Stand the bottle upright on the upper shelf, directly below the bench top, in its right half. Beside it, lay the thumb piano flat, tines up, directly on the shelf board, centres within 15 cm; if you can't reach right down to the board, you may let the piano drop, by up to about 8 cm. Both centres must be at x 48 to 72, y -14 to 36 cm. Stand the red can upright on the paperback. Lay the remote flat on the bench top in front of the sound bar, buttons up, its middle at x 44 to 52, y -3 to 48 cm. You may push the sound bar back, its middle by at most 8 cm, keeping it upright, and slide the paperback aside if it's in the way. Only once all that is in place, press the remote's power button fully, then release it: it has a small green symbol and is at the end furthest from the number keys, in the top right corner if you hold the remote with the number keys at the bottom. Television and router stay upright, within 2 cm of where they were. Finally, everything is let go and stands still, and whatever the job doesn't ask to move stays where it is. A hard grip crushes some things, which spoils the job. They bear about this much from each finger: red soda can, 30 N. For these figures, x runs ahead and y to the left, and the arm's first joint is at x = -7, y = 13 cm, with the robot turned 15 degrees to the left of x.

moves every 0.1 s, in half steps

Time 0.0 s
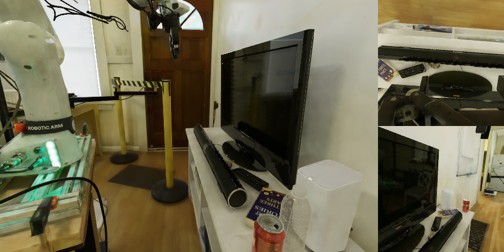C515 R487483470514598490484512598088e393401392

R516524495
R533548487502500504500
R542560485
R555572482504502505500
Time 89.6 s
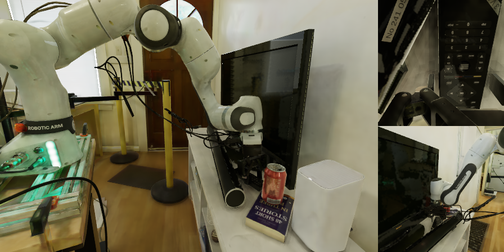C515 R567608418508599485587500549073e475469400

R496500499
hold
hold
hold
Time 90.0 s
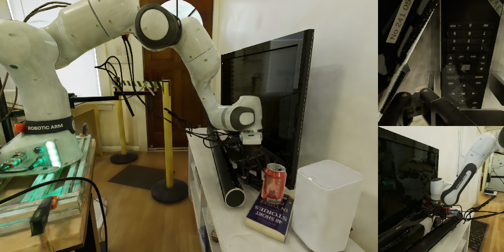C515 R567608418508599485587501550073e475469400

hold
hold
R500500500500500500460
R500500500500500500460
R500500500500500500460
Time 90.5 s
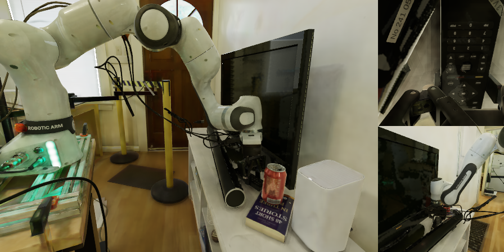C515 R567608418508599485587501550057e475469400

R500500500500500500460
R500500500500500500460
R500500500500500500460
R500500500500500500460
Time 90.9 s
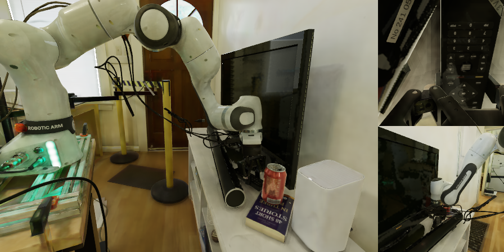C515 R567607418508599485587500550056e475468400

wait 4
R502468507
R503438515
R504394518
R499362517
R486342515
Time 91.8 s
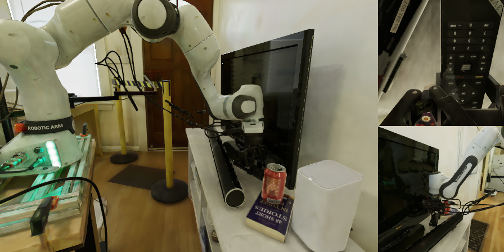C515 R569595421509599485587500550056e473460400

R472334514499504502490
R454370527500508500490
R437406542500514500490
R422442556502516501490
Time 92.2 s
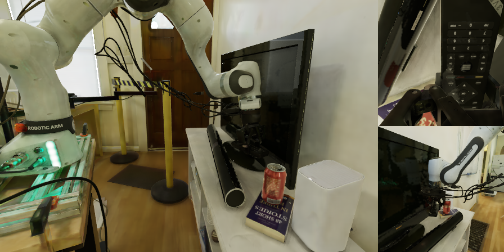C515 R564575425509598485588499548056e467445400

R434470545500514503490
R438484551500516500490
R440490555500518500490
R437492562501520498490
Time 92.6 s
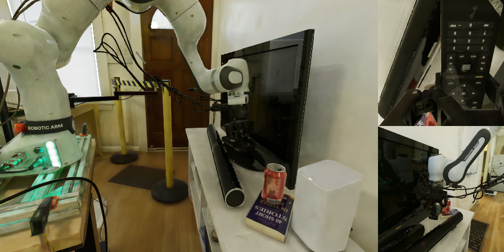C515 R554574433507599484590500543056e463439403

R451490553500516497490
R452488556501518496490
R452488556501518496490
R447490562502520494490
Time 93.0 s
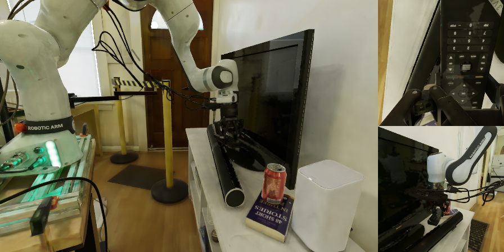C515 R545574443506599484593501537056e460437407

R458490551502516494490
R458490554502516494490
R459490557501518493490
R454490563502520491490
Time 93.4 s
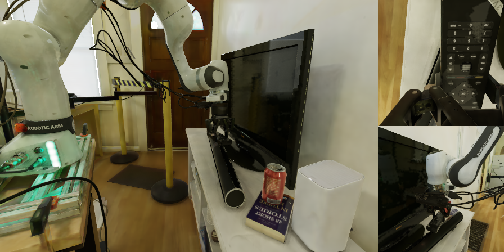C515 R536573451505598483595500531056e457434411

R463490555503518492490
R462490556503516492490
R460490558503518492490
R454490566503520492490
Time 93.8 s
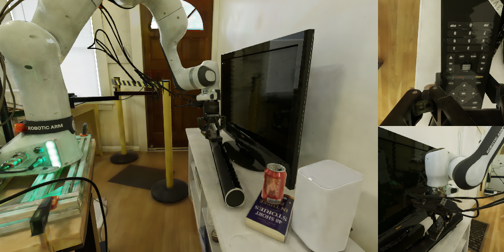C515 R528573460505598483597499525056e453433415

R464490556503518492490
R462498559503518492490
R462506559503518492490
R459514567502520494490
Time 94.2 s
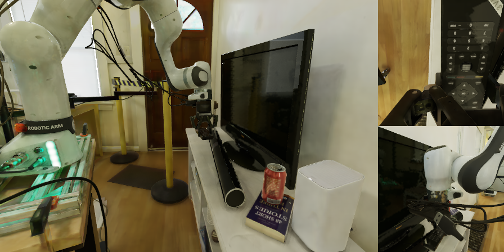C515 R519574468505598482598498518056e450432419

R470512555504516495490
R486538545504514495490
R501564531504512495490e505544549
R511590529504510495490e516564555
